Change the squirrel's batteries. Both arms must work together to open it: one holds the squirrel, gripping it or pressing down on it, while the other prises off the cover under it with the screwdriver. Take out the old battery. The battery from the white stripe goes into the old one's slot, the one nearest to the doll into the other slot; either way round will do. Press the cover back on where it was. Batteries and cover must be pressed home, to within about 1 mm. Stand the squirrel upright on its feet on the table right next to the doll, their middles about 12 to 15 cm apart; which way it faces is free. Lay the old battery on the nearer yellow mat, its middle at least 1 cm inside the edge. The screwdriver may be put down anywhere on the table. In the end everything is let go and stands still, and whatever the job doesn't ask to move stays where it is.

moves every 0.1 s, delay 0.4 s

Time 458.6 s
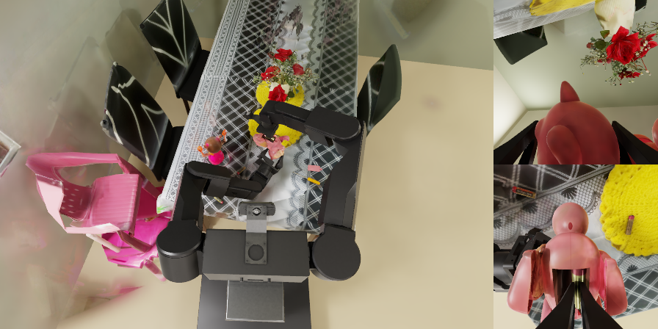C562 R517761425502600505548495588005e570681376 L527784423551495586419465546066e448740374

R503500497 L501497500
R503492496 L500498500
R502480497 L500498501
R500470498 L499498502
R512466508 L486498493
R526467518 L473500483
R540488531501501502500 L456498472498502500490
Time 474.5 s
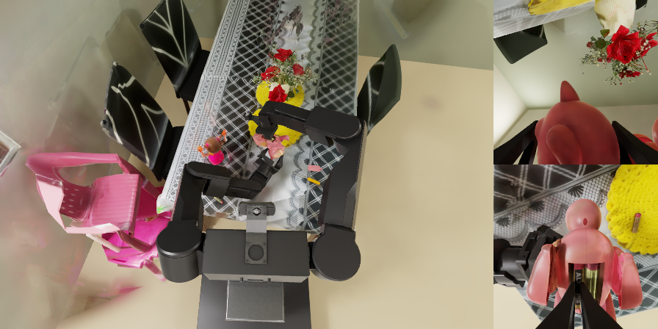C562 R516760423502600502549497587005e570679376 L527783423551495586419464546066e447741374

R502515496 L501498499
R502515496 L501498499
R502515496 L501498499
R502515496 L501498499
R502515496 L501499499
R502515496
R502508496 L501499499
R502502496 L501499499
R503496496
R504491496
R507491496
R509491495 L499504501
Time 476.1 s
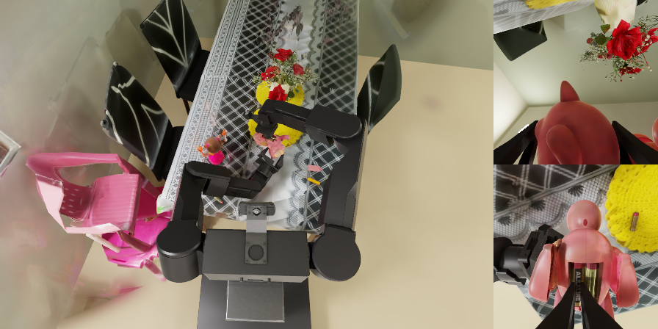C562 R516758422503600502549497587005e570678375 L528782423552493585419464546066e447740374

R504503496 L499503500
R504503496 L499503500
R504503496 L499502500
R504503496
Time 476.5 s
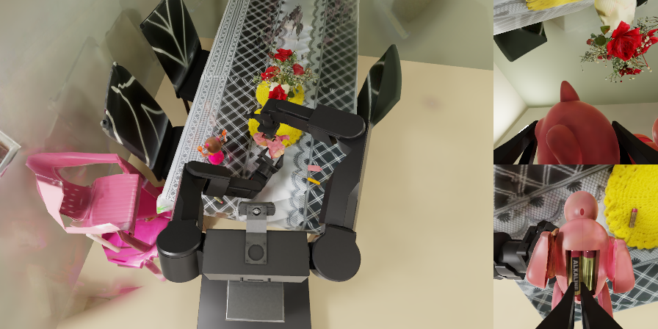C562 R518757422503600502549497587005e572677375 L528782423551493585419464546066e447740374

R503503497
R502502498
R501502498
hold
hold
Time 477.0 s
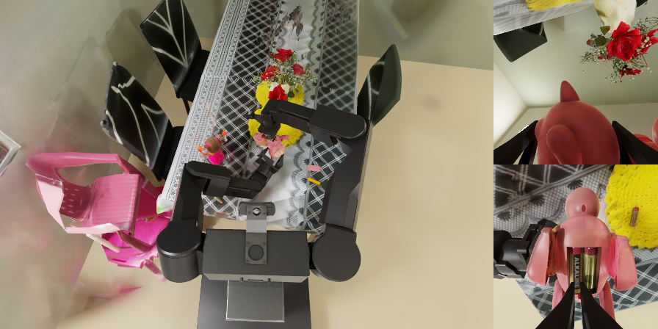C562 R518757421503600501549498587005e572677374 L528782423551493585419464546066e447740374

hold
R502504500
R503507500
R503509499
R503512498
R503514497
R503514498
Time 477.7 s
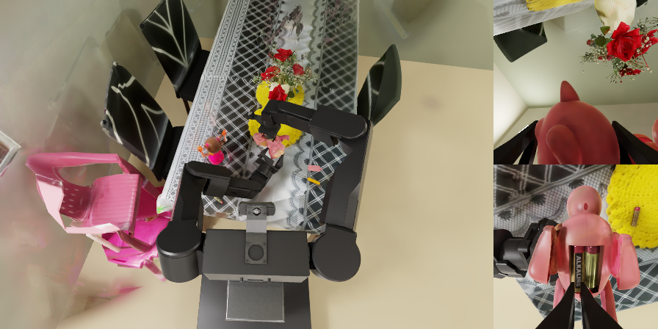C562 R519757421502600501549498587005e573677374 L528782423551493586419464546066e447740374

R502515498
R502515498
R503513498 L500497501
R502511497e501510502 L500497501
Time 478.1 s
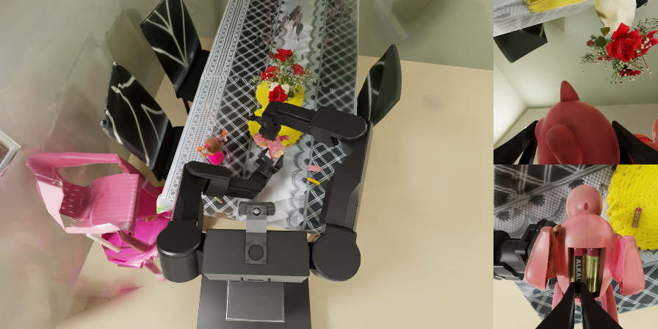C562 R519759421501600502548498588005e573678375 L528783423551494586419464546066e447740374

R502507498 L500498501
R501508499 L500497501
R501507498 L500497501
R501507499 L500497501
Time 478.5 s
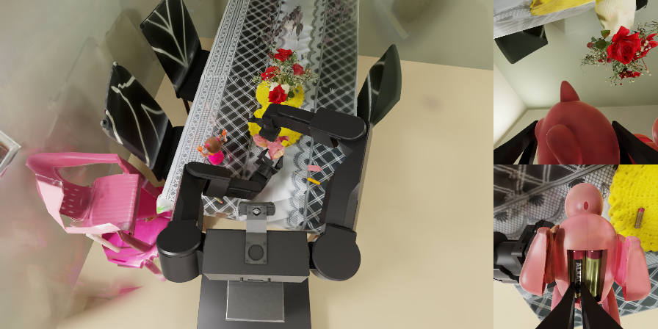C562 R519762420502600502548497588005e573680375 L527784423551495586419465546066e447741374

R502506498 L500497502
R501506499 L500497502
R501505499 L500497502
R501506499 L500497501
R501498499 L500497501
R501490499 L500497501
R500478499 L500498502
R499468500 L499499502
R514467497 L500502500
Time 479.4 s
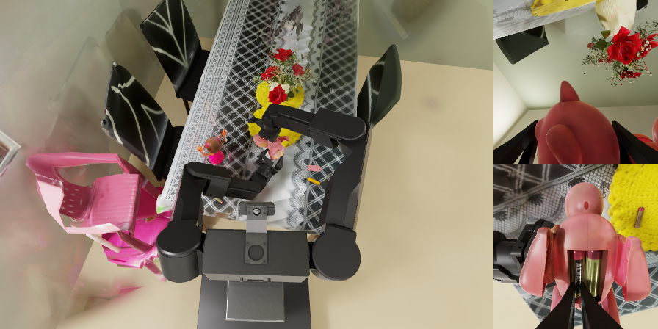C562 R519762420502600502548497588005e574680375 L527784422551495586419464546066e447741374

R528467494 L500507497
R549479489 L500508496
R557490486 L500508496
R559501484500498500510 L500506497
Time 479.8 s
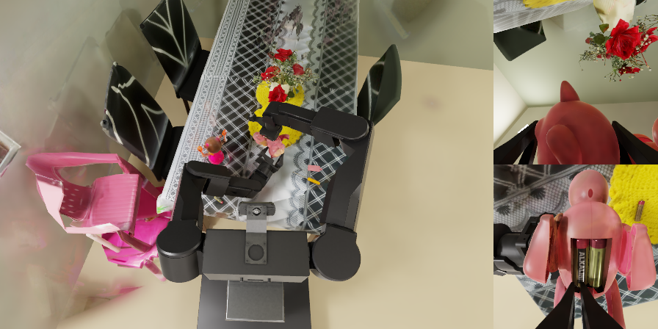C562 R521757419504600500549498587005e577678373 L528781424551492586419464545066e447740374

R560507485500495499510 L500505497
R557516490501493500524 L500504498
R555523493500492501519 L500503499
R547537498499492500530e526530489
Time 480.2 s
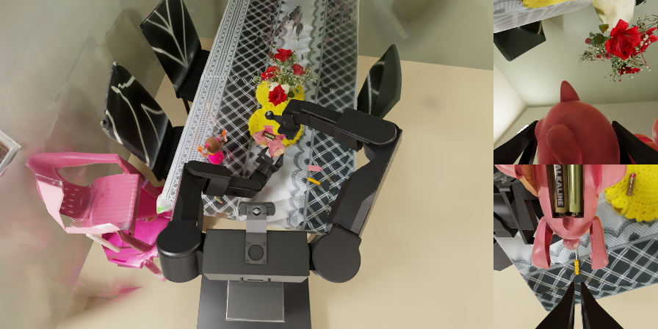C562 R540752414502600500549499587007e592674366 L527781424551493586419464545066e447740374

R541550504499492499521e517540498
R528556511499494502522
R523552518501494501512
R519551522501495500507
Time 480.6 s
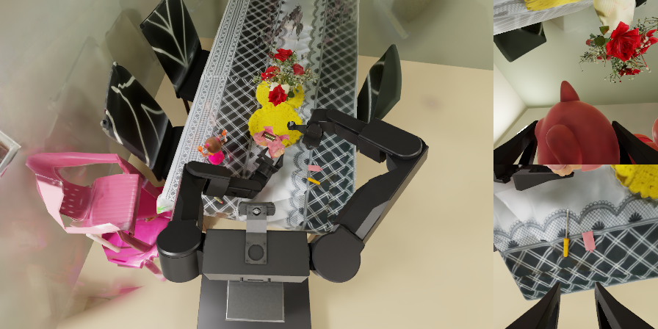C562 R561759409502600501536498593036e607678357 L527782423551493586419464546066e447740374

R511553521500495500500
R507546517501496500500e483535513
R506536515501499500500e487531508
R502522512
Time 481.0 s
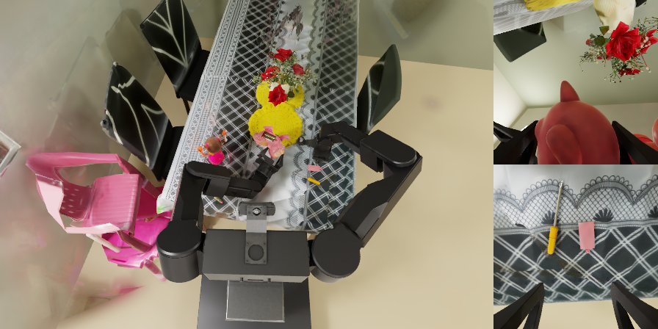C562 R573783410501600500523500597061e609693358 L527782423551493586419464546066e447740374

R500514512
R497507510
R498506509
R499502507
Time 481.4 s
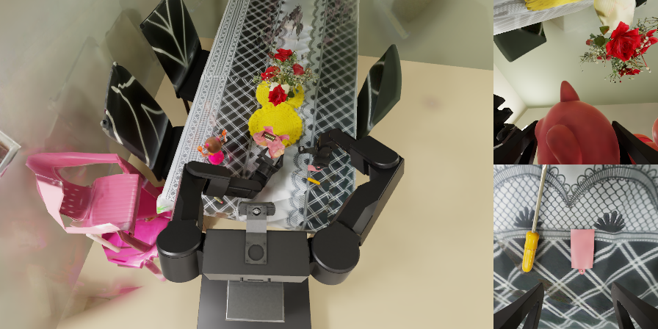C562 R576802412500600498516502599062e604705363 L527782423551493586419464546066e447740374

R499499508
R498496509
R499496509
R498496508
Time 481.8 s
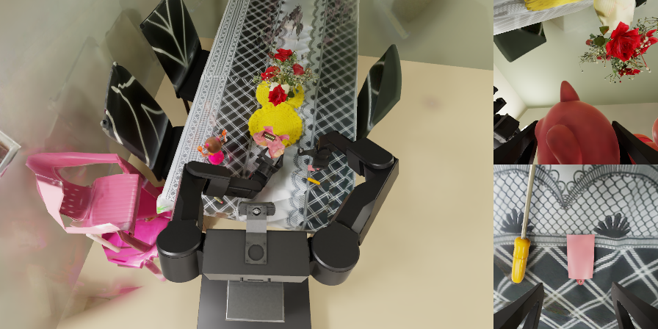C562 R576806413500600498516502599062e602709364 L527782423551493586419464546066e447740374

R498496508
R498496506
R499497505
R500498503
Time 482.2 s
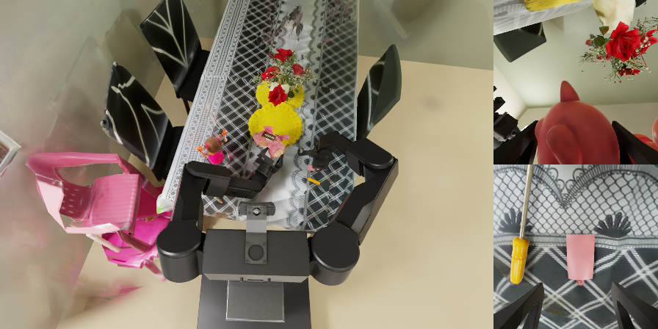C562 R576807413500600498516502599062e602709364 L527782423551493586419464546066e447740374

R500499502
hold
hold
hold
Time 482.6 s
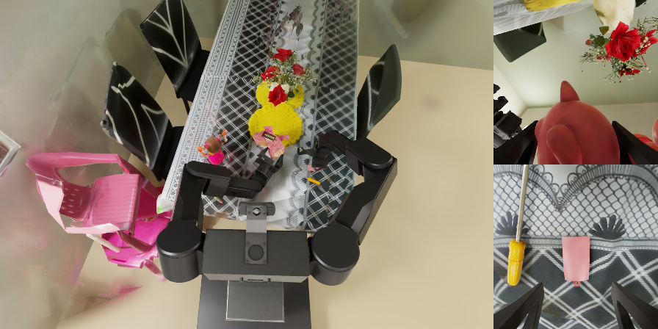C562 R576806414500600499517501599062e601709364 L527782423551493586419464546066e447740374

hold
R499505500
R499510499500499500500
R499514498
R499517495499499500500
R501517494
R501514495
R502513496
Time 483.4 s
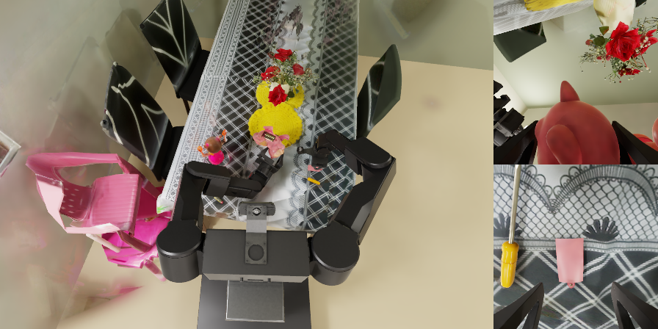C562 R575807416500600501516499599062e600710365 L527782423551493586419464546066e447740374

R502513496
R502514495
R502514496
R502511496
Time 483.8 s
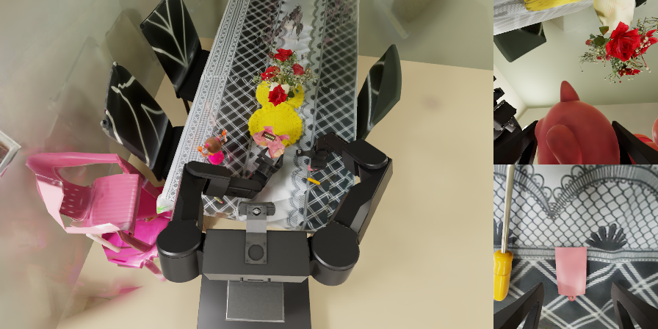C562 R575811416500600501515499599062e599712366 L527782423551493586419464546066e447740374

R502507495
R502505495499500500495
R502504495499500500495
R503504495499500500492
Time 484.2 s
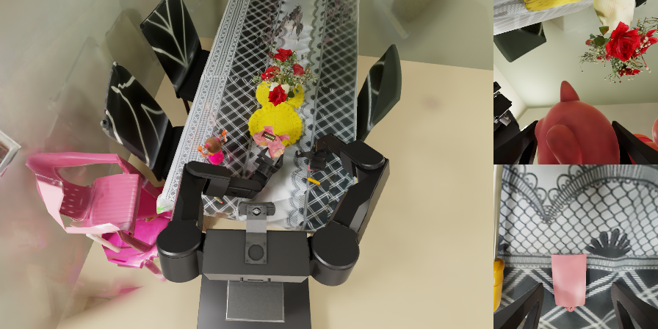C562 R575814416499600501515499599062e598714366 L527782423551493586419464546066e447740374

R502505495499500500492
R502504495499500499492
R502503496499500499492
R500501497500500500492
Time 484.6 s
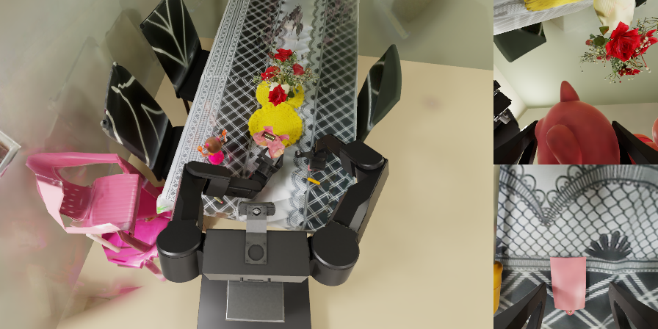C562 R574815416499600501515499599056e597715366 L527782423551493586419464546066e447740374

R500501498500500500492
R500501497499500501492
R500500498499500500492
R501500499500500500492
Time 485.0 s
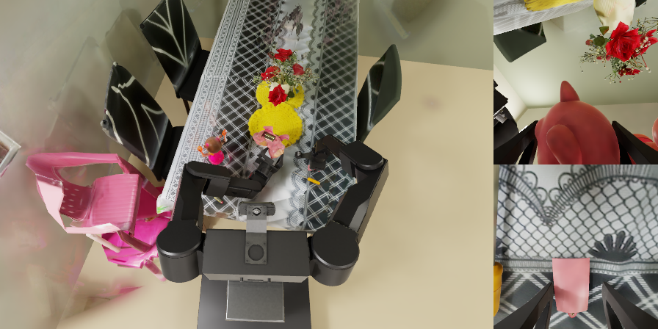C562 R575816416499600501516499599043e597715366 L527782423551493586419464546066e447740374

R500500500500500500492
R500500499500500500492
R500500500500500500495
R500500499500500500495
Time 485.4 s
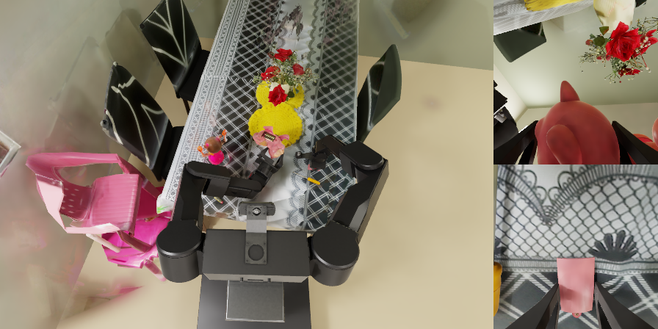C562 R575816415500600501516499599030e597715366 L527782423551493586419464546066e447740374

R500500500500500500506
hold
hold
hold
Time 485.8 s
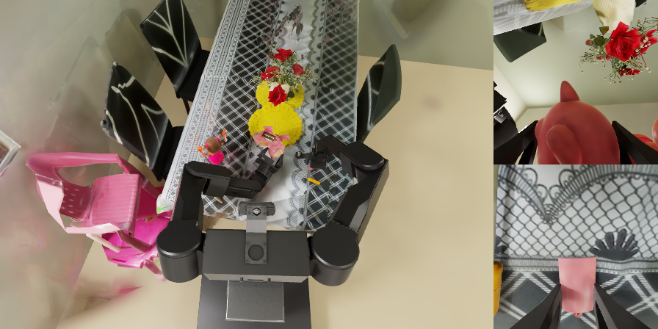C562 R575816415499600501516499599028e597715366 L527782423551493586419464546066e447740374

R500494500
R500488500
R499480501
R498473505
R494455504502503502500
R491443500503506504500
R486431496504508506500
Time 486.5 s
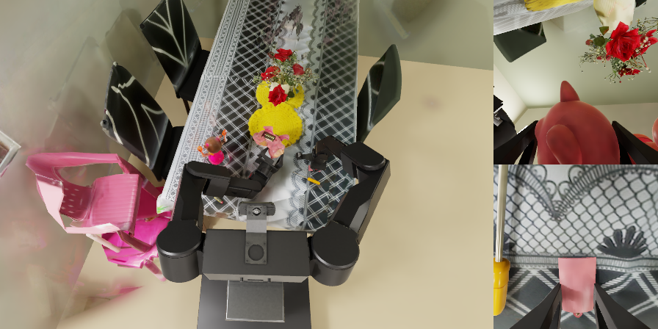C562 R575815413500600499516501599028e599714365 L527782423551493586419464546066e447740374

R480426493504511506500
R473425492505510507500e530475474
R470426490505510508500e526480475
R465427493505510508500
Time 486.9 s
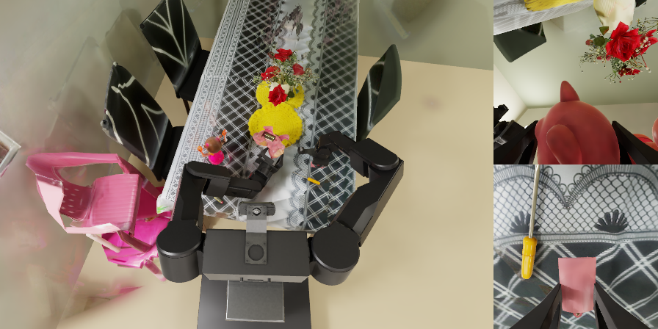C562 R575800412499600499524501597028e606706361 L527782423551493586419464546066e447740374

R463428495505508505500
R451432504505504505500
R444441508504500503500
R434455516503498502500
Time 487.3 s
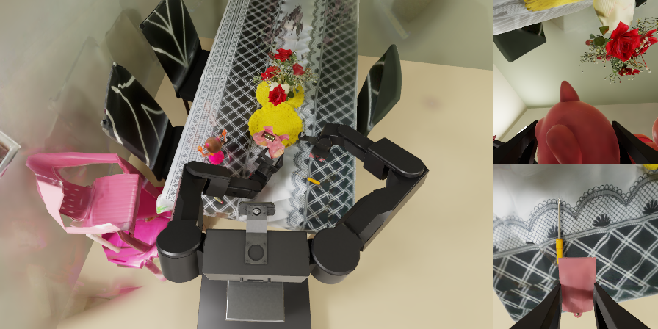C562 R568774408493600503544500590028e616696352 L527782423551493586419464546066e447740374

R428463520503496502500
R430475526502498501500e443478535
R435481533e438479532
R452494531502502499500
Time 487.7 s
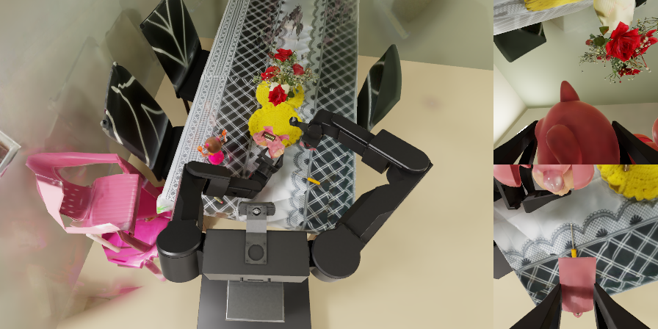C562 R552752409491599506552500585027e613687354 L527782423551493586419464546066e447740374

R464508525
R485516515
R498519509e488500505
R501514506e492495502
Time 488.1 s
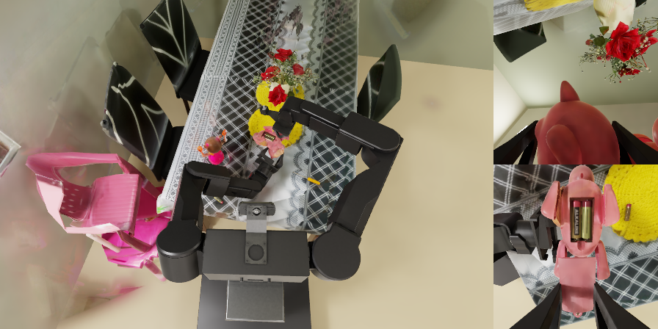C562 R525744417489599507548499588027e594682367 L527782423551493586419464546066e447740374

R502507505
R497496507
R497495506
R497494506
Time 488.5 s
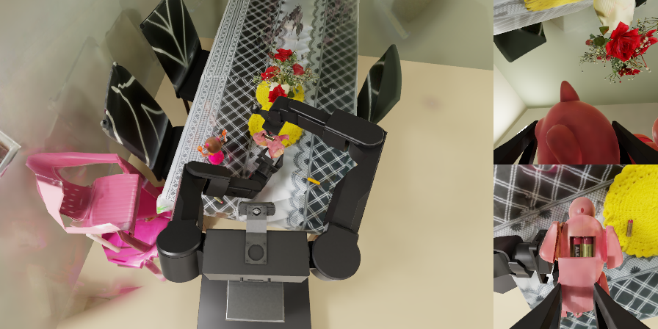C562 R519751421488599506549500587027e586683372 L527782423551493586419464546066e447740374

R498494506
R498494506
R498494506
R498495505
R499497503
hold
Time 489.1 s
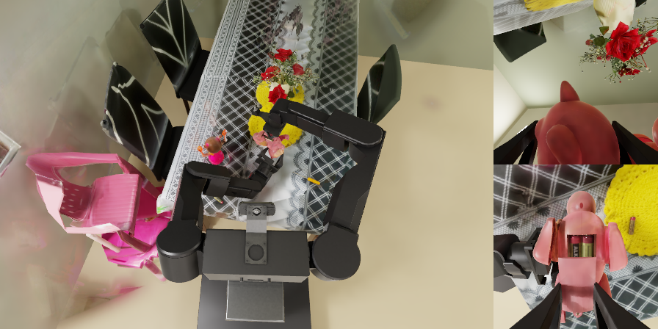C562 R520753421489599506550500587027e585683372 L527782423551493586419464546066e447740374

hold
hold
R498503502501500499500
R496506502
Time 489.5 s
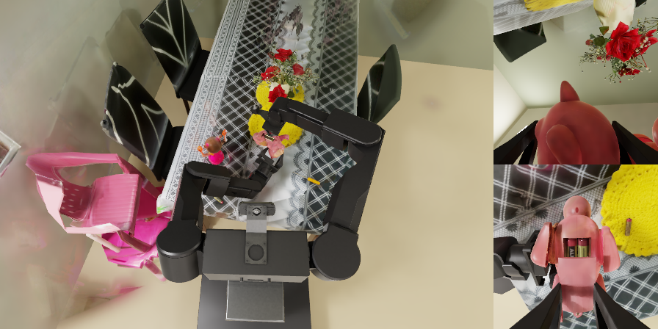C562 R519752422489599507550499587027e584682372 L527782423551493586419464546066e447740374

R496510501501499498500
R498513501
R501510501
R501508499e497500501
R502507499e498499500
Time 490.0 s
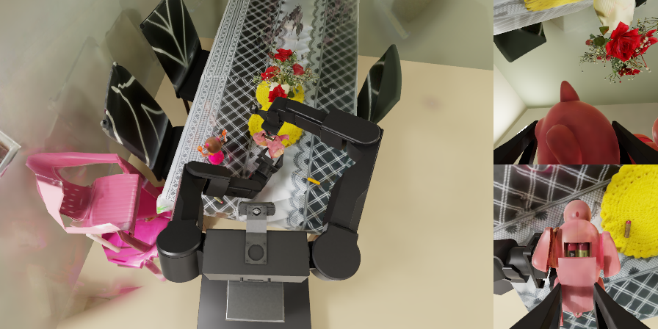C562 R518752423490599508550498587027e583682372 L527782423551493586419464546066e447740374

R501505498
hold
hold
R499503500
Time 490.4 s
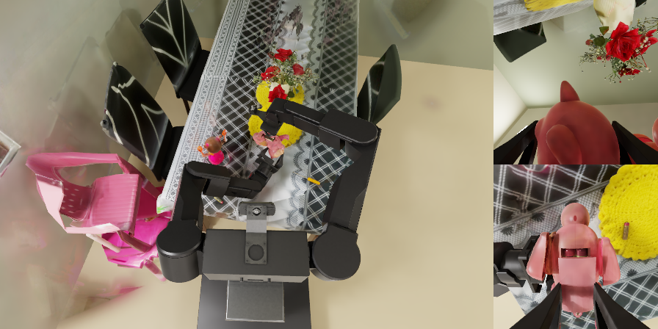C562 R518754423491599509549496587027e582682373 L527782423551493586419464546066e447740374

R499506500
R499509500
R500511500
R501510499
R502510498
R502507499499500500514
